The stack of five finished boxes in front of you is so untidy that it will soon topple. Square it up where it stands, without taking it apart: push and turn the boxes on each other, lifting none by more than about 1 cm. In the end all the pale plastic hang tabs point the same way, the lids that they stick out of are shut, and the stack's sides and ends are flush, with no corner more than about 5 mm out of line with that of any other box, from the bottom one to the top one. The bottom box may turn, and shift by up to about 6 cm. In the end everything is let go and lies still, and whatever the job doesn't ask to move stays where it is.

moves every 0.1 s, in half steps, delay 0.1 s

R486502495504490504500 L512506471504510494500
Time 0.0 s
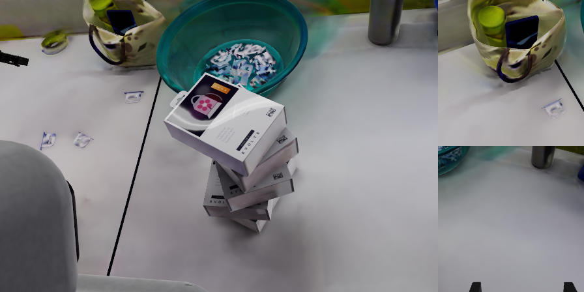C554 R564638333478558578597502526071e546640220 L359637413526584548588500452071e330595298

R471504490508480505500 L526514440509520487500
R467510484511476509500 L525522416511526485500
R463510482511472511500e504476468 L528526406511530485500
R459512481511468511500e512468465 L533530394511534483500
R456520477509464509500 L538536381511536481500
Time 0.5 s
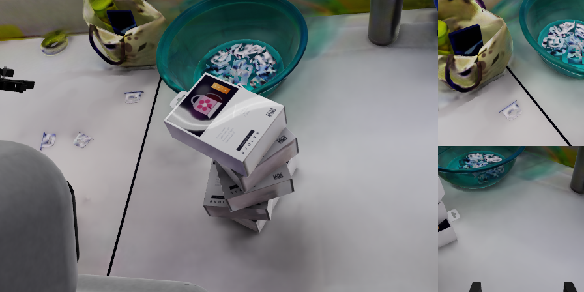C554 R554638330455547576587504549071e546638217 L369639393551571548572495430071e323592282

R448518477513462513500 L540540371513538481500
R447514479515460513500e527456482 L544540369513542479500
R448518477513462511500e545432479 L542540371511540479500
R452524475509464509500 L542538377513538479500
R456522477507466510500 L537534387511534481500
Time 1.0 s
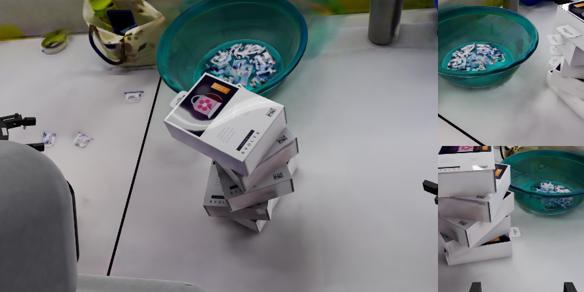C554 R540640324426530560563502577071e553627214 L382647362579552532539496408071e321584266

R459518481509468509500e557416514 L534532400509530483500
R463520482506472506500e554414523 L531524414507528486500
R467524482502474504500 L529522420507526486500
R481516487500486502500 L517514457503514492500
R496512494 L505510486
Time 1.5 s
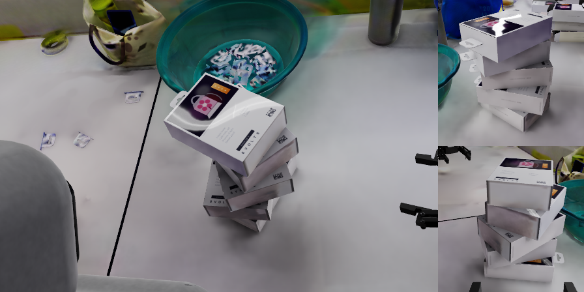C554 R531642321412521543544499590071e563612218 L389652342591539516517500402071e321582263

R502504498e504488504
Re504490504
hold
hold
hold
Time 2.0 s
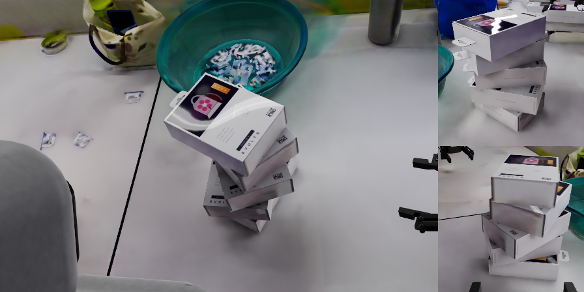C554 R531642320412521543544500590071e565609219 L389652342591539516517500401071e321584265

hold
R481514509500498500500 L518512507500504500500
R461528519 L537524514500508500500
R447534521498496498500 L549530517500508498500
R445534522498494496500e525464541 L549532519502508498500
R441538524498494498500e530454554 L553536519500510498500
R437548522496494498500 L557538520500510498500
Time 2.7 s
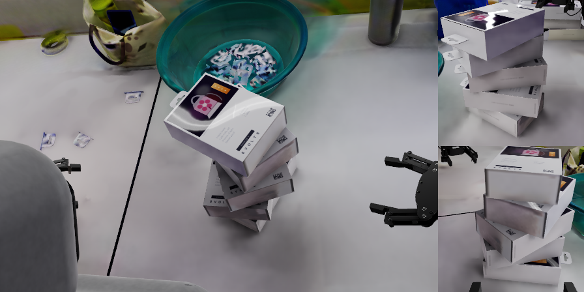C554 R520651327412522543543499590071e569602229 L400659346592538509510500400071e322591274

R435554522496494498500 L562542522500510498500
R438552526498494496500 L564544522500510498500
R462542508495492492500 L539528514
R452560497490490495500 L539528514498504498500
R449564517494498498500 L549540521498506498500
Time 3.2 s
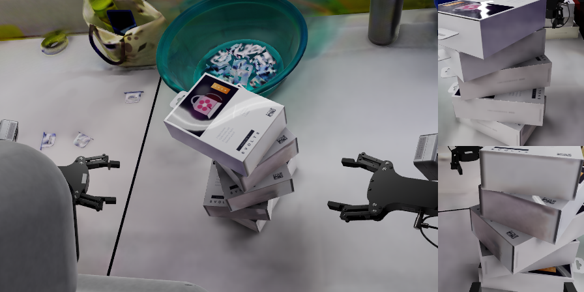C554 R508661334412524541542499591071e572586257 L412668351593537503504500400071e326601287

R441570520496494496500 L563544520500510498500
R445572516494494496500e479534580 L561544520500510498500
R455568513496494498500e480542561 L557540520500510498500
R461562515496496498500 L555540519500510498500
R467560512496496498500 L551536519500508498500
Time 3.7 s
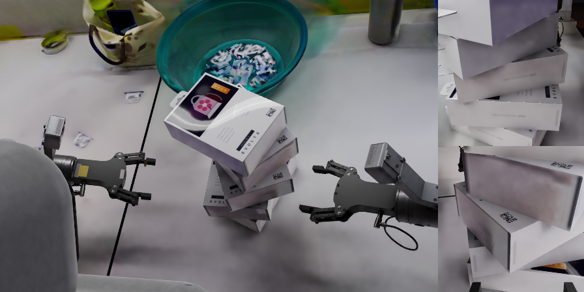C554 R497677340412527538539499592071e568590276 L428679357593536495495500400071e334611299

R473546510495498492500 L549536517500510498500
R484530499495498492500 L529522510500506500500
R492506499 L510508503
R494500498
R494500496
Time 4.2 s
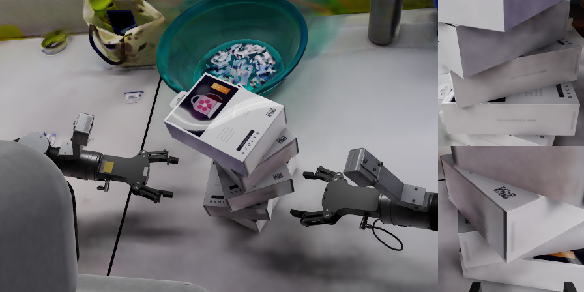C554 R494683342412531537539500592071e565592283 L434683359593535491491500400071e340616305

R496500496
R496500496
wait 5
R504500502500500498500e502498496
R520496503500500494500e507490486
R542486505501502490500e516478471
R563478510503504484500e521470455
R579472511503504482500e526466438
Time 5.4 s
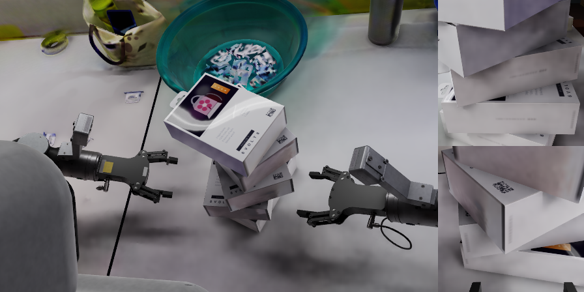C554 R500682341415537537539498592071e567589277 L434683359593535491491500400071e340616305

R587464510503508482500e527470424
R593460508503510482500e526476410
R586456502503510484500e524488400
R578456501503514488500e517504395
R564456498502514494500e511524393
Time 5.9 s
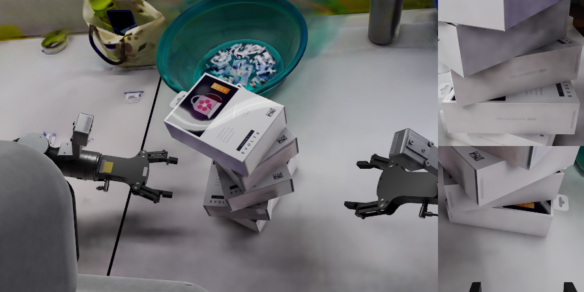C554 R521674340424551541544492590071e572586257 L434683359593535491491500400071e340616305

R544458499500512498500e506544399
R524460506502512502500e496562410
R501460510503510508500e489578427
R481462513503506512500e484594441
R462454527507502514500e478600463
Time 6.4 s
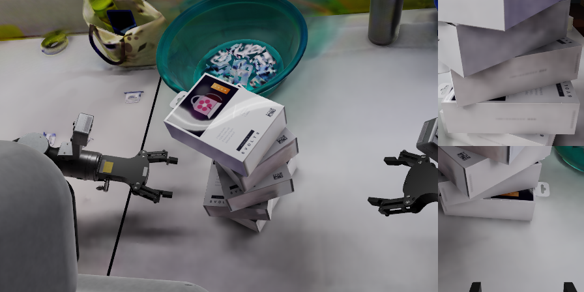C554 R526668338427551544550497587071e572600238 L434683359593535491491500400071e340616305

R450450531507498516500e475596486
R442450532507496516500e472592502
R440450532507494514500e471584514
R440450530507494514500e473572522
R448454525507494512500e478556525
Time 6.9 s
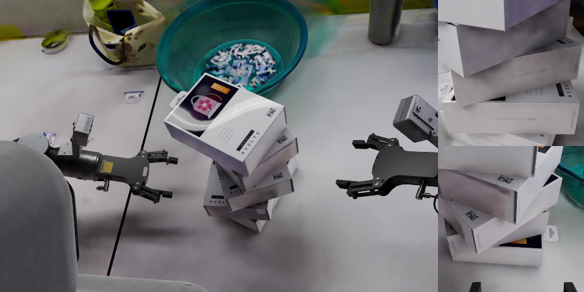C554 R512658344419541542547500588071e566620235 L434683359593535491491500400071e340616305

R459464519505494508500e483540523
R477476514502496504500e489524517
R491488509e495510508
R498496504
hold
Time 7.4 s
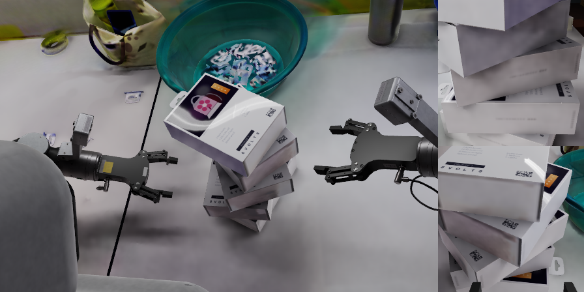C554 R507653346417538540544500590071e563628239 L434683359593535491491500400071e340617305

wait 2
R490530501502498502500 L512506505500502498500
R482560499 L523512509498506498500
R476584498498496504500 L533516510498508498500
R474590500e485526517 L535518514500506498500
R472592502500498504500e483526519 L537518514502506498500
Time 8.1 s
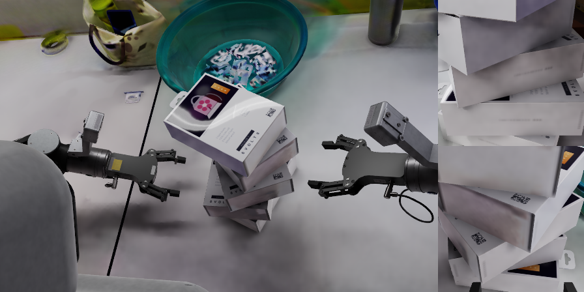C554 R502668345415536538541500591071e559633241 L439686361593535487487499401071e346620309

R472592500500496502500 L537520514500508498500
R470580502500496502500 L533518512500508498500
R470564504500496504500 L531516514500506498500
R472548506 L531514514500506498500
R472540506500496502500 L533512514500506498500
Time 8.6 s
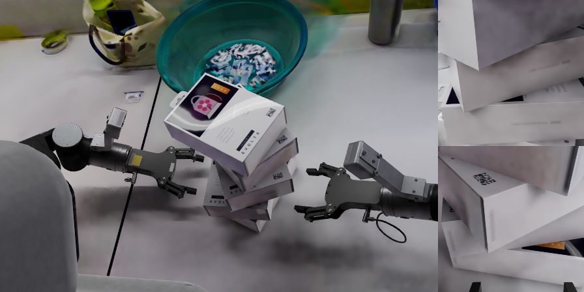C554 R495687345413535535538500593071e554640245 L446691364592534481480499402071e356625315

R474530506e492508525 L531510512500506498500
R474524508500496504500e496504524 L529510512502506498500
R480522505 L529510512502506498500
R482520505500496502500 L527508512500506498500e554504523
R483510515 L528502494500510498500e539498520
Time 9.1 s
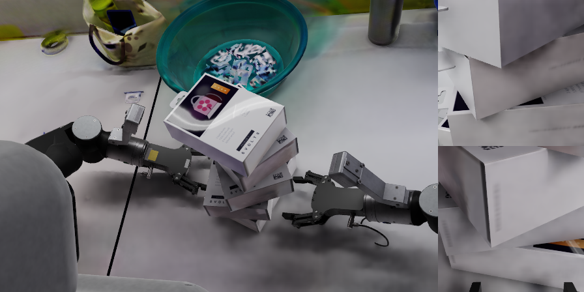C554 R489694346411533532534500594071e551643250 L453694366592532476475499403071e367629319

R486502527 L528504474500514502500
R492496527 L524500472500512500500
R497498522e503494520 L518498475500512500500
R487494515e507492516 L525494476500508500500
R479490511 L531490482
